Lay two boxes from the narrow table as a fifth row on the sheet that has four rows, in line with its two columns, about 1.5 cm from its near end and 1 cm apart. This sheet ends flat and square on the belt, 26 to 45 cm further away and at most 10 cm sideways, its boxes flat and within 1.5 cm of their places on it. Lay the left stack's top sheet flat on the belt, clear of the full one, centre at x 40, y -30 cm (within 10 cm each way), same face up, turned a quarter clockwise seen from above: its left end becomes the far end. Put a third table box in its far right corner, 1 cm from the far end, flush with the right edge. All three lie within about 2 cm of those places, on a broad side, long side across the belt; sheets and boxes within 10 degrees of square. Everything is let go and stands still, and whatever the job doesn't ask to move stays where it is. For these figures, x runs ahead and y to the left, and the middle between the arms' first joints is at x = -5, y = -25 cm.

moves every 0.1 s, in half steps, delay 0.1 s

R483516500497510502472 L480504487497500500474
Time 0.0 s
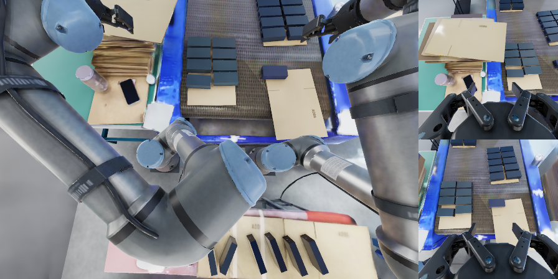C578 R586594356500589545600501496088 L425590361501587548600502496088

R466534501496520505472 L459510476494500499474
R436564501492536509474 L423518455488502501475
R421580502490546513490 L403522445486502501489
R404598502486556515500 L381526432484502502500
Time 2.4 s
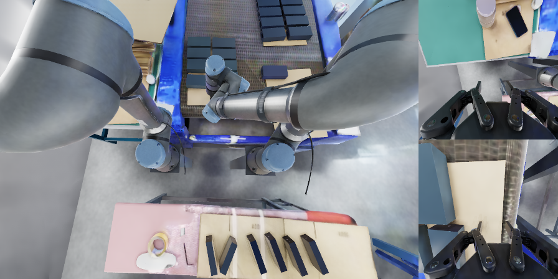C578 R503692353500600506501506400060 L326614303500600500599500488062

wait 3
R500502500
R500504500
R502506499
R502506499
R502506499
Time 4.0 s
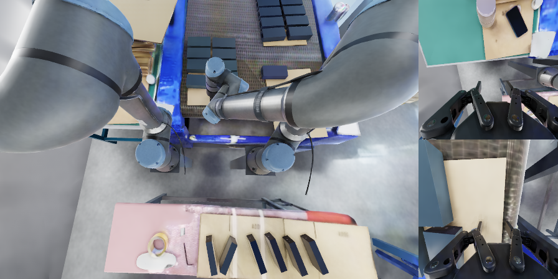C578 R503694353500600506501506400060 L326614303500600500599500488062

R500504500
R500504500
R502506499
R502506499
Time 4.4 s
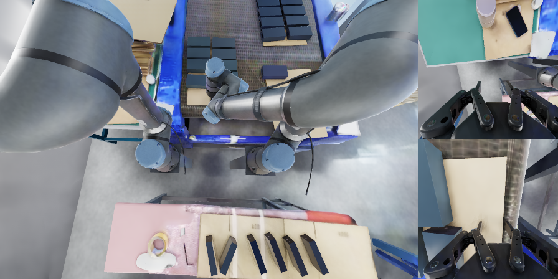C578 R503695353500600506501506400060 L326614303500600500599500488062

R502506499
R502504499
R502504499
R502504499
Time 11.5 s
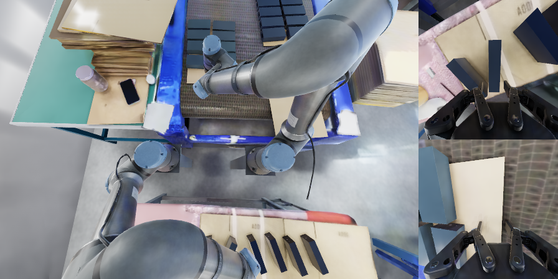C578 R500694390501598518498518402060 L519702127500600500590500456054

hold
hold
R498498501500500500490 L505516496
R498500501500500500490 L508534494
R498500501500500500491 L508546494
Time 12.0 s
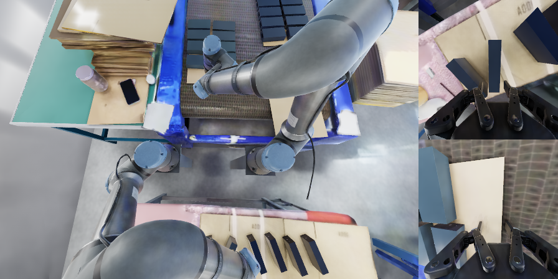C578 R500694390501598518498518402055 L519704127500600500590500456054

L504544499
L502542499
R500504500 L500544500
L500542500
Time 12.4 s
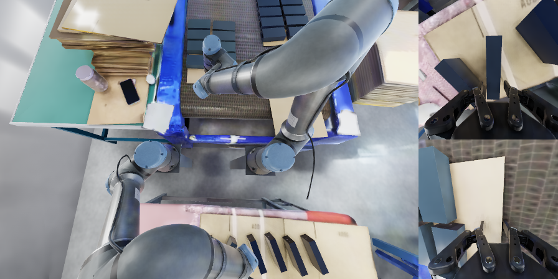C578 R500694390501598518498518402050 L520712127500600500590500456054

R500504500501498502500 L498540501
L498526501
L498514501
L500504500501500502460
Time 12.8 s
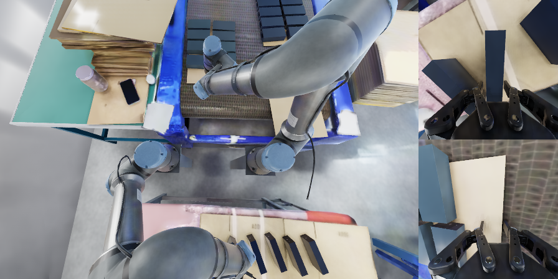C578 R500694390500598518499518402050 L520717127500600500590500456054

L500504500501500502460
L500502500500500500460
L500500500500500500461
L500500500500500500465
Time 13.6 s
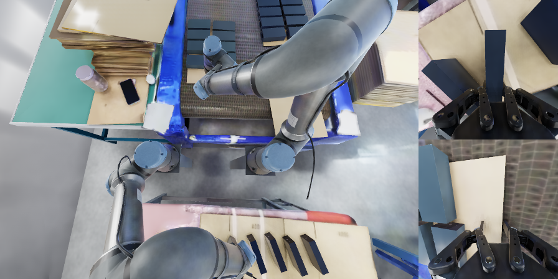C578 R500694390500598518499518402050 L520717127500600500590500456035

hold
hold
R500500507 L500474500
R501502512 L500450500
R499502518 L502404499
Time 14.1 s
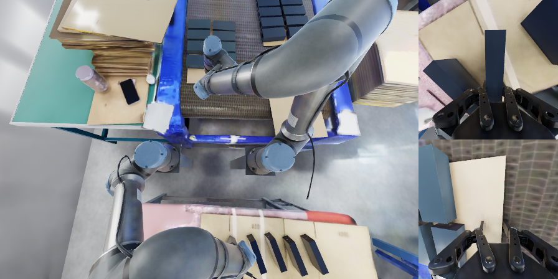C578 R500694391500598518499518402050 L520716127500600501590501456035

R499502518 L502376496
R498500524499502498500 L485356504
R500498523 L468356511
R498498524 L420392530499498498490
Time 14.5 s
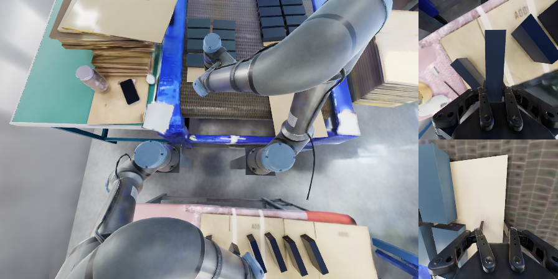C578 R500695394500598518499518402051 L519694127499600501590501456035

R500500523 L388426545499496498490
R498500524 L361456555500494500490
R500500523 L364458553500494500490
R500500523 L363462554500494500490
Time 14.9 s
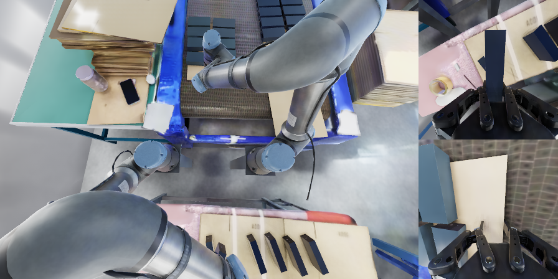C578 R500694398500598517498517402051 L499681136500600500591500458035

R500500523 L361462555499494498490
R500500523 L359460556
R500500523 L361460555500494500490
R500500523 L361462555
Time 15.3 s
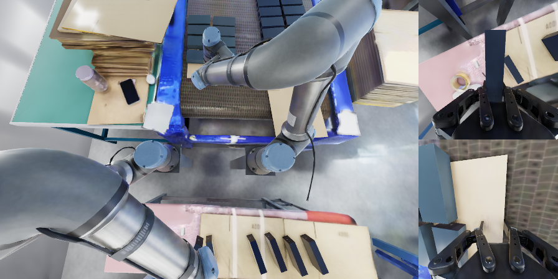C578 R500694402500598517498517402051 L470673147500600500592500462035

R500500523 L361462555500494500490
R500500523 L358462555499494498490
R500500523 L361462555499494498490
R500500523 L361464555500494500490
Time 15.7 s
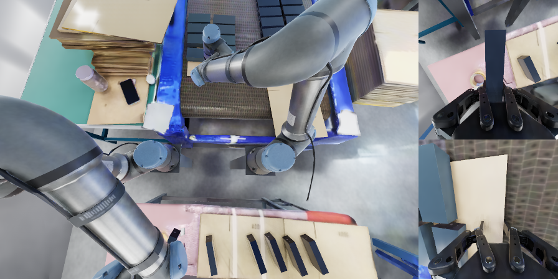C578 R499694405500598517498517402051 L448668156500600501594500465035

R500500523 L362464557
R500500523 L359462556500494500490
R500500523 L359462556
R500500523 L359462556499494498490
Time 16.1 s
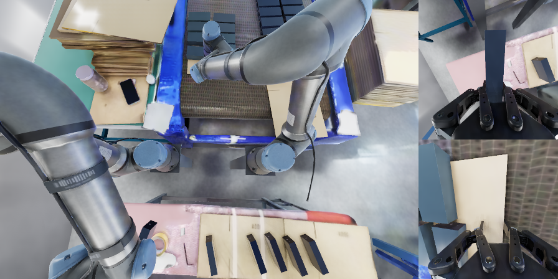C578 R499694409500598517498517402051 L422661166500600501595500468035

R500500523 L361464555500494500490
R500500523 L362464557498494501490
R500500523 L362464559498494501490
R501500522500502500500 L366466571
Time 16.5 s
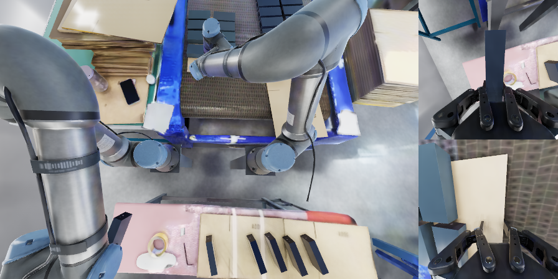C578 R499694413500598517498517402051 L397655177500600501596500471035

R501500522 L371468578500494500490
R503500523 L379474589500494500490
R501500524 L381476595500494500490
R501500524 L388480607498494501490
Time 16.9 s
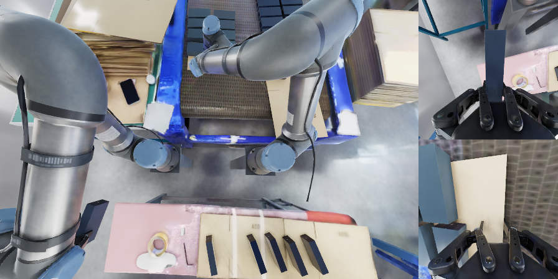C578 R500694417500598517497517402051 L371650194500600501597500475035

R500500523 L395480612
R500500523 L407482623498494501490
R501500522 L414482628500494500490
R501500522 L426484634500494500490
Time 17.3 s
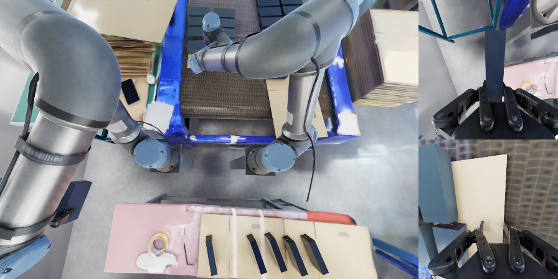C578 R499694421500598517497517402051 L356647213500600500598500478035

R501500522 L433484636500494500490
R500500523 L441484640
R501500524 L443482643500494500490
R502482506 L447482645500494500490
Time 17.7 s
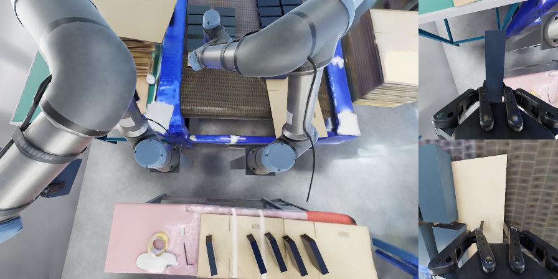C578 R499694424500598517497517402051 L344644238500600501598500481035

R502462489 L447484645500494500490
R501422474501500502500 L447484645498494501490
R497394477504498502500 L447484645
R496386485518484514500 L450484636498494501490
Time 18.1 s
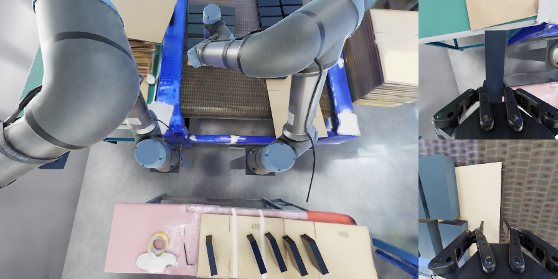C578 R500686423500598518497518402051 L334642265500600500599500485035

R495396494533472523500 L453484626
R496412501541462531500 L464490595
R496418505543462530500 L474492572500498500490
R496426505543462530500 L487496532
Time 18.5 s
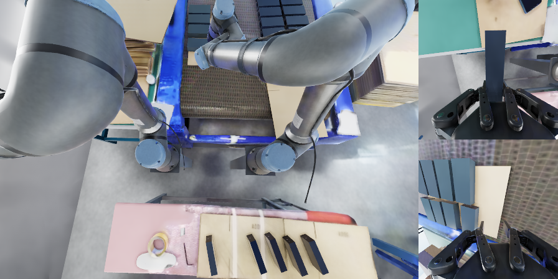C578 R499668422482592535510537408051 L327640286500600500599500487035

R496426505544462532500 L494496515
R492428503543462533500
R487428502543462533500
R476432501541462531500
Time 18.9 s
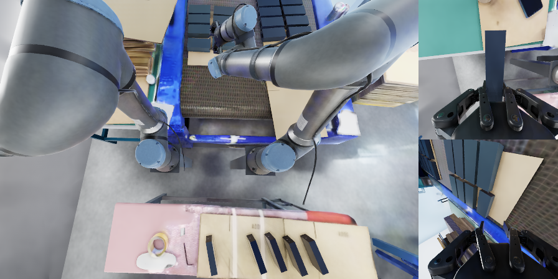C578 R498655422454574550520563425051 L326639289500600500599500488035

R468440501543462530500
R456444501543462530500
R450448500541464531500
R437448500541462531500
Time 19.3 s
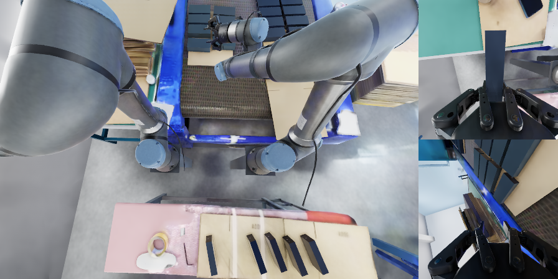C578 R492643423429548552521585451051 L326639289500600500599500488035

R432452499541462531500
R425452497543462530500
R422454496541464531500
R412460504538468527500
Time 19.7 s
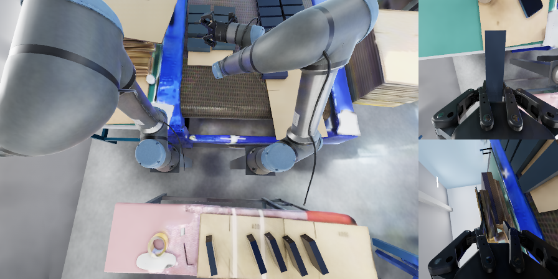C578 R479634422411519542511597479051 L326639289500600500599500488035

R402470509531472524500
R412484514517484512500
R431494515508492507500
R464500509
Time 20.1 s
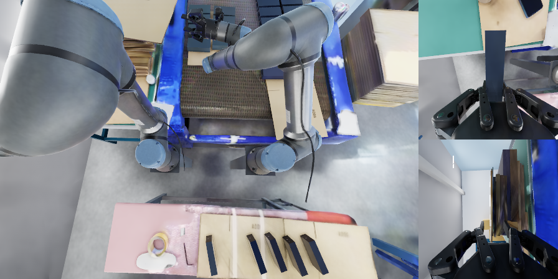C578 R464629424405501530500600497051 L326639289500600500599500488035

R484500505
hold
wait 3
R481500504
R463500508
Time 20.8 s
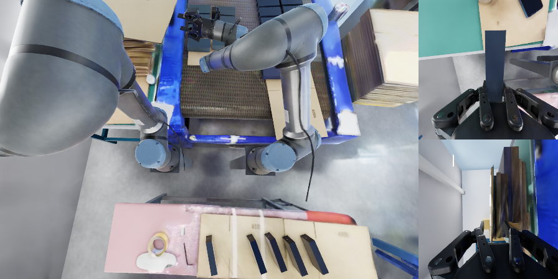C578 R460629425404500529499600497051 L325639289500600500599500488035

R444502512
R441504515
R440504517
R445502517
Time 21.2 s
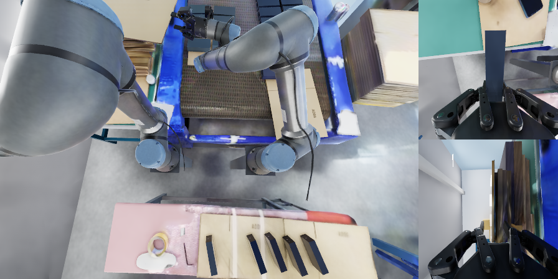C578 R450629427404500529499600498051 L325639289500600500599500488035

R454502515
R460502513
R476504508499502498460
R488502504499500498460
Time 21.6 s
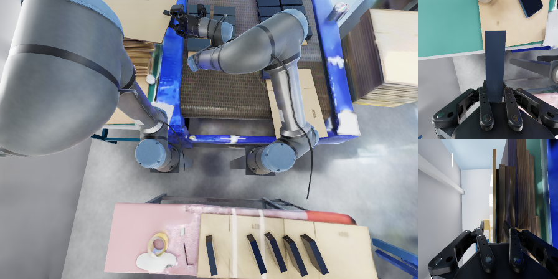C578 R443629429404500529499600497050 L325639289500600500599500488035

R498502501500500500460
R500494500501500502467
R503500500500500500482
R501504502500500500493
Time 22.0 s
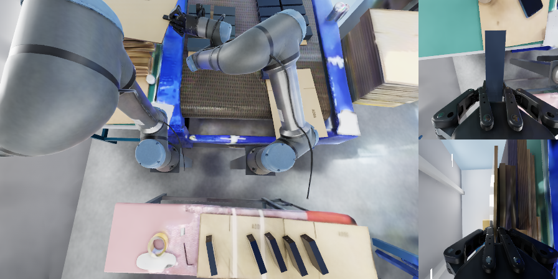C578 R442629430405501530500600497007 L325639289500600500599500488035

R500500500500500500494
R500496500501500502494
R500500500500500500494
hold
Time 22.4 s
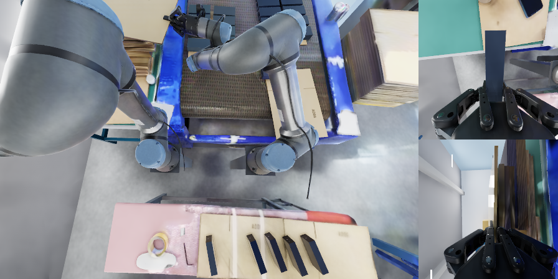C578 R442629430405500530499600497007 L325639289500600500599500488035

hold
hold
R507476500
R512452499
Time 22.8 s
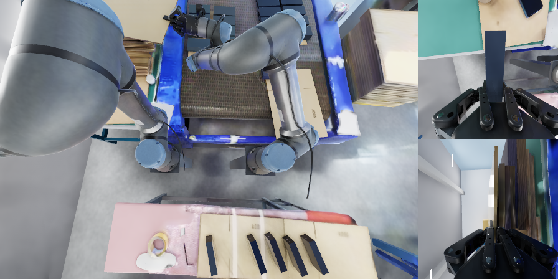C578 R442629430404500530500600497007 L325639289500600500599500488035

R552430489500514500494
R584428479502528499494
R626448467502546499494
R639466462502552499494
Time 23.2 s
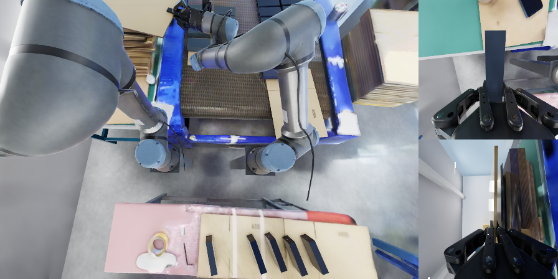C578 R455618427410501543500600497007 L325639289500600500599500488035

R649482455502556499494
R649478455503556500494
R651480454503558500494
R651480454503558500494
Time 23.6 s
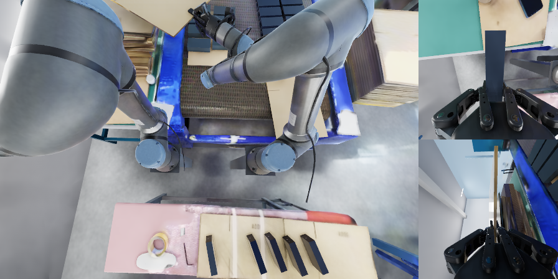C578 R482615419431501572500600499007 L325639289500600500599500488035

R650480449500558497494
R647480446499558498494
R630482427489560496494
R612484410480560493494
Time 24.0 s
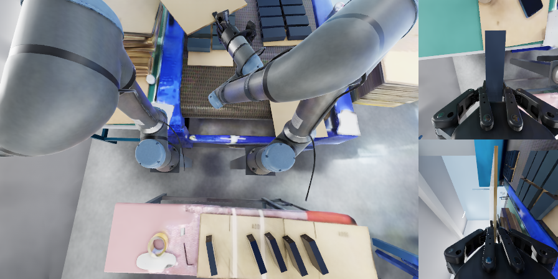C578 R509612409462503593500600497007 L325639289500600500599500488035

R574486399471552492494
R548488401468542491494
R518492414471530495494
R510494424474524495494
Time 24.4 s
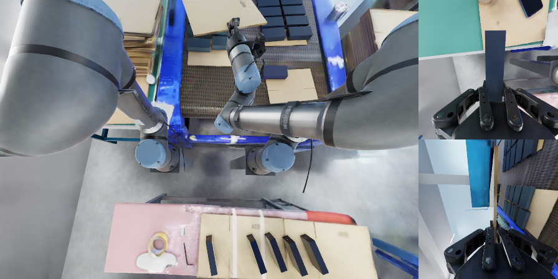C578 R519610393488521597503598479007 L325639289500600500599500488035

R505498436480520497494
R504500439483516498494
R501502442486514498494
R499502443486512498494
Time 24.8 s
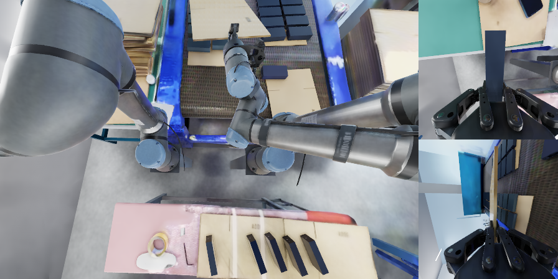C578 R520610381501534594502594466007 L325639289500600500599500488035

R498502441489512498494
R498504441492510499494
R496508438493508500494
R493508435494506499494
